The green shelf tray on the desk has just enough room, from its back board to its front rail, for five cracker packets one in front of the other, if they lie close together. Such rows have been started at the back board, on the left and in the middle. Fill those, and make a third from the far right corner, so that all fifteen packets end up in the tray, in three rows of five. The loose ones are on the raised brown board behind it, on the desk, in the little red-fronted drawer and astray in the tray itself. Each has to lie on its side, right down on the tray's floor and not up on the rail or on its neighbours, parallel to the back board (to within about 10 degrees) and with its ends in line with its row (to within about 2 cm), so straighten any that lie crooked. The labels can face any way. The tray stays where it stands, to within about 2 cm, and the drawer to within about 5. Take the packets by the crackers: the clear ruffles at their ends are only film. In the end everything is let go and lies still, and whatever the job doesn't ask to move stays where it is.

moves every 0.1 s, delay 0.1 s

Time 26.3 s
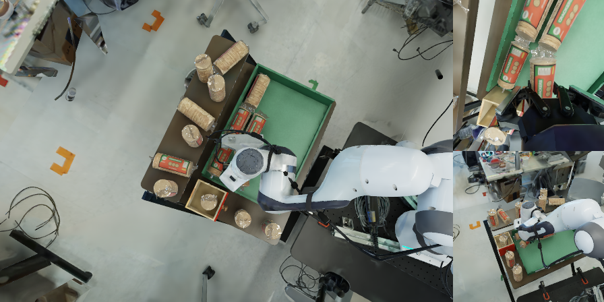C582 R516786274498600503600502498053e616658253

R505504494496534498490
R502515496497533498490
R496524499497525498490
R489532501497517499490
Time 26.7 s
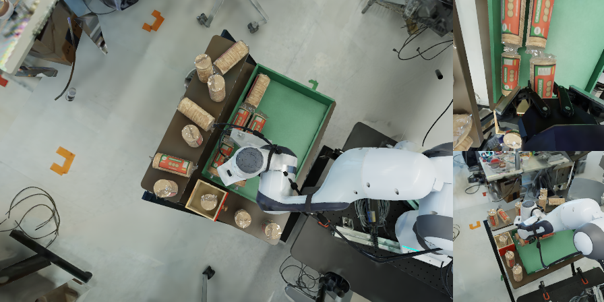C582 R518786274500600502594500467053e616658251

R484531502497510500490
R483529503497506501490
R483521503498503501490
R484515503498502501490
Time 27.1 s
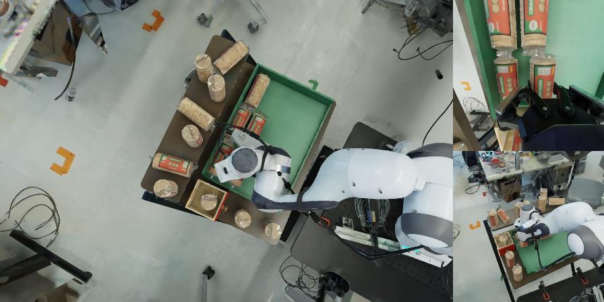C582 R516795274502600502590499457053e612663252

R485508503
R485505502
R489502501
R492500500
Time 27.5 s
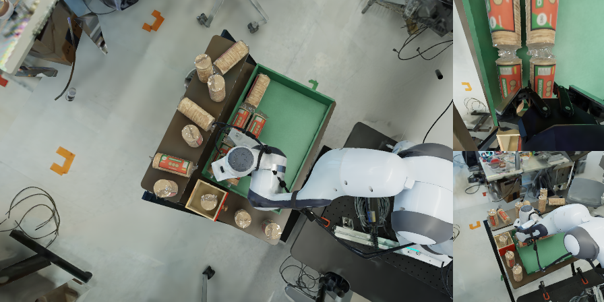C582 R513798275501600502590500457053e609667252

R495499500
R496499500
R497499499
R498499499
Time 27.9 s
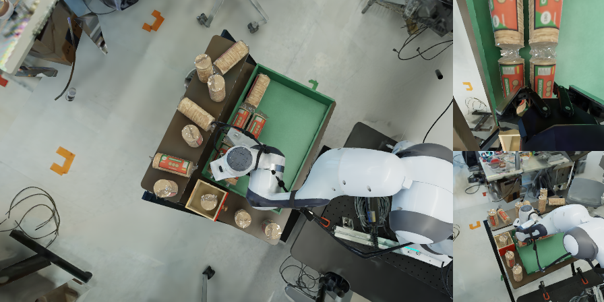C582 R512799276500600502590501457053e609668252

R499499498
R499499498
hold
hold
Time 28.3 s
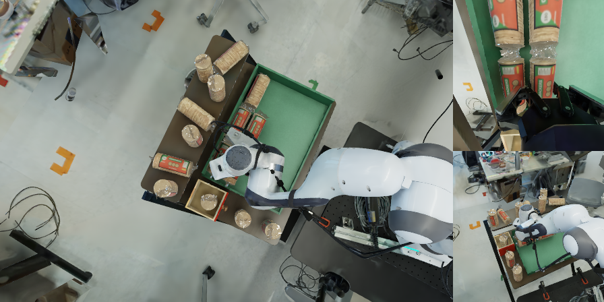C582 R511799275500600500589500455053e609669252

hold
hold
hold
hold
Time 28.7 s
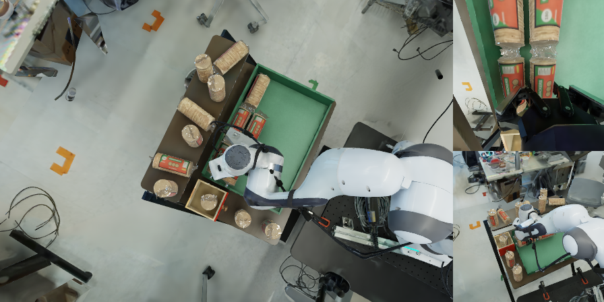C582 R511798275501600500590499456053e609669252

R502500500500500500514
R503500499500500500509
R503491499500500500509
R501482500
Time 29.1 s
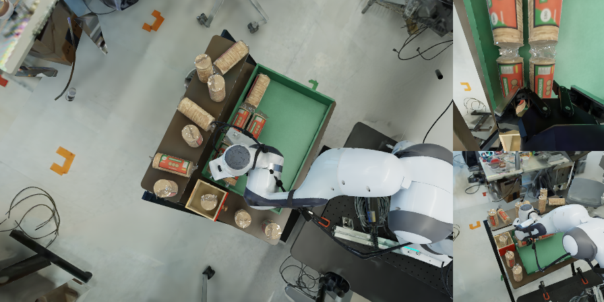C582 R512799275502600500590498456058e609669252

R496465497496500504500
R493449494492500506500
R484445484482500512515
R479447477474500516515
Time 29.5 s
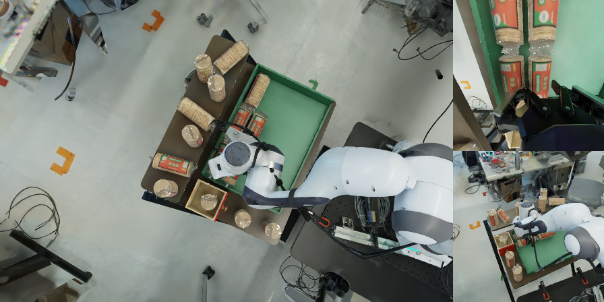C582 R510792273499600494590498456063e610667253

R480461471468500517513
R481474470465500518500
R479482469464500518500
R475487468463500518500
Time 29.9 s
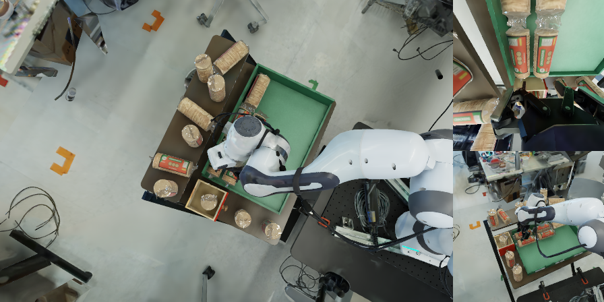C582 R503780266485594468590500456077e616664260

R474489471466500517500
R473489474469500516500
R477490480475500513500
R480490484480500511500
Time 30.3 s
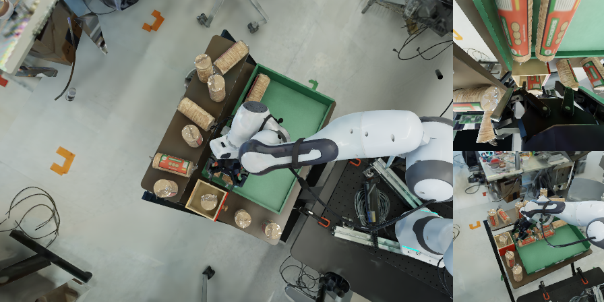C582 R497776256470571436590499457077e620675272

R485491489485501508500
R488491491489501506500
R493493495493500504500
R496494497496500503500
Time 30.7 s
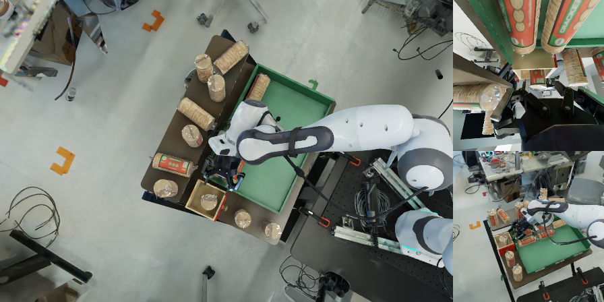C582 R492775252465559427590499456077e620683276

R499494499497500502500
R500495500
R501495500
R502496500
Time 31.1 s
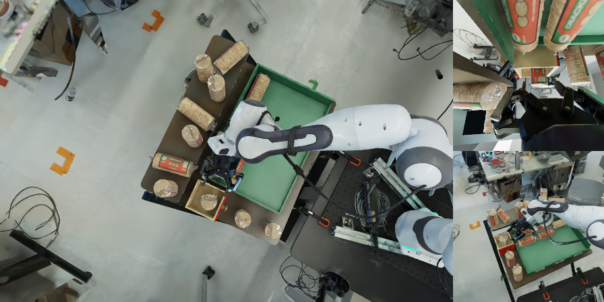C582 R491775252464557426590500456077e620684277

R502497500
R502499500
R502500499
R502501499
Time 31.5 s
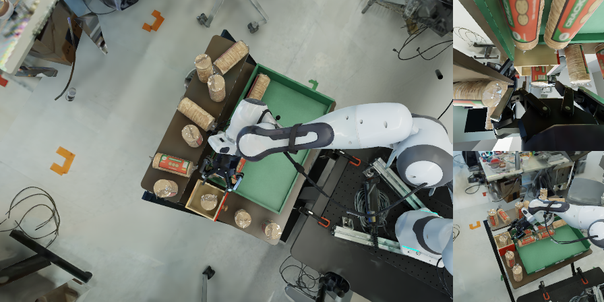C582 R491773252463555425590500456077e621685278

R502501499
R502501499
R502502499
R502502500
R502501500
R502501501
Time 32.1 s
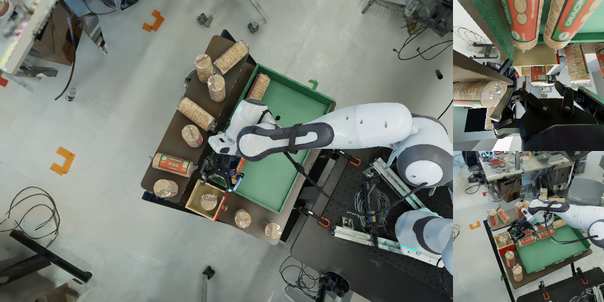C582 R491773252463555425590499456077e621685278

hold
hold
hold
hold
hold
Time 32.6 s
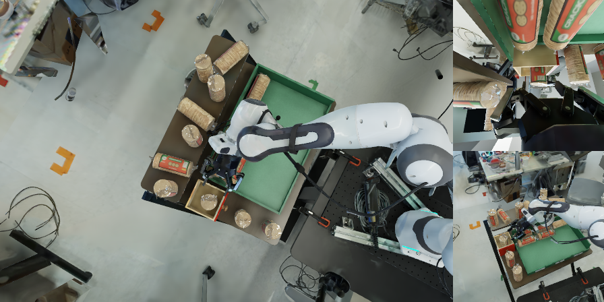C582 R492774252464555425590499456077e621685278

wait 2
R496506491
R492512483
R487519475
R482525470
R480526472
R481525476
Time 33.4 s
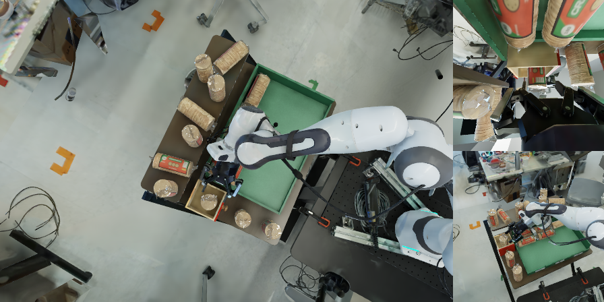C582 R491777245465555424591499458077e619686276

R484519487
R487513497
R489509503
R490507505
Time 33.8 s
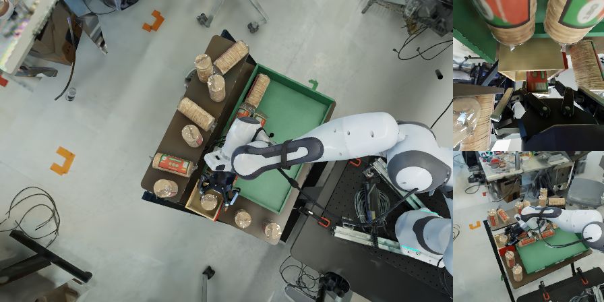C582 R489781239465555424591499458077e616688275

R490507505
R491507503
R493506501501501500460
R495504499501501500460
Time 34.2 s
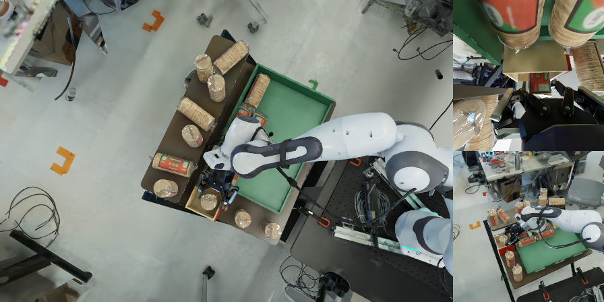C582 R487782241464555425590499456076e616690274

R498502499501500500460
R500500500500500499460
R501499501500500499460
R502499501500500499460
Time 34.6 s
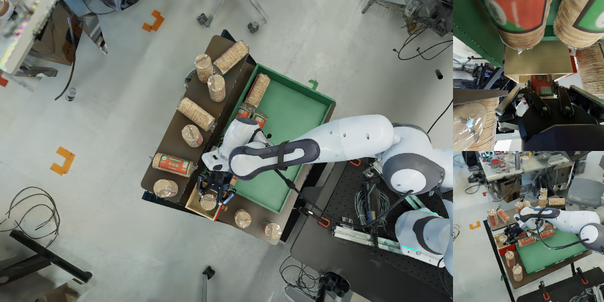C582 R486783240464556425590500456055e615691274

R502490501500500499460
R502481502500500499460
R502460501
R503440500
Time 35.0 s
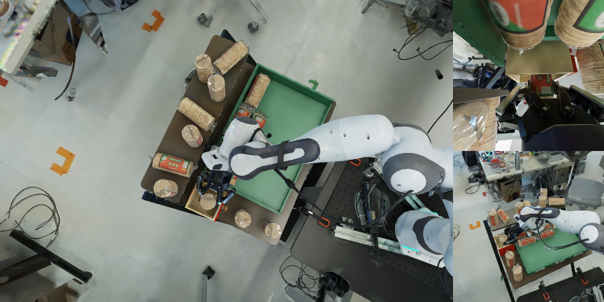C582 R486783241463556426590500456054e615691274

R506422498
R510412496
R522425501504498496490
R532442506508498494490
